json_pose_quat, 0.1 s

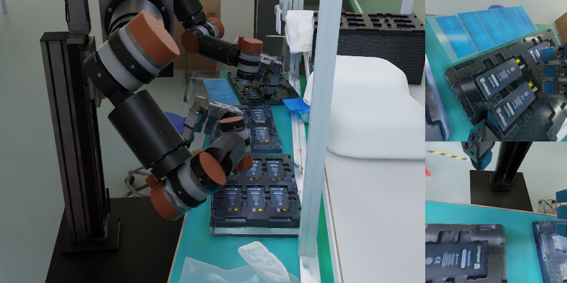R 216 -138 95, -37 -18 -91, -52 -77 36, 137, tips -101 -34 149, -160 -196 130, -132 -216 127, -102 -232 126. L 509 376 44, -18 6 -98, -14 99 8, 107, tips -103 47 144, -135 172 142, -107 190 140, -74 199 139. Base. Camera 137 -1597 872, 8 88 -47, 100 -9 0
{"right": {"position": [0.216, -0.138, 0.095], "rotation": [0.146, 0.930, -0.304, -0.149], "gripper": 0.137, "thumb": [-0.101, -0.034, 0.149], "index": [-0.160, -0.196, 0.130], "middle": [-0.132, -0.216, 0.127], "ring": [-0.102, -0.232, 0.126]}, "left": {"position": [0.509, 0.376, 0.044], "rotation": [0.090, 0.076, -0.992, -0.035], "gripper": 0.107, "thumb": [-0.103, 0.047, 0.144], "index": [-0.135, 0.172, 0.142], "middle": [-0.107, 0.190, 0.140], "ring": [-0.074, 0.199, 0.139]}, "base": [0.000, 0.000, 0.000]}

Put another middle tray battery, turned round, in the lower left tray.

{"right": {"rotation": [0.146, 0.930, -0.303, -0.149], "gripper": 0.139, "thumb": [-0.102, -0.035, 0.149], "index": [-0.160, -0.195, 0.131], "middle": [-0.132, -0.215, 0.127]}, "left": {"position": [0.509, 0.376, 0.053], "gripper": 0.113, "index": [-0.137, 0.174, 0.141], "middle": [-0.109, 0.192, 0.140], "ring": [-0.076, 0.201, 0.139]}}
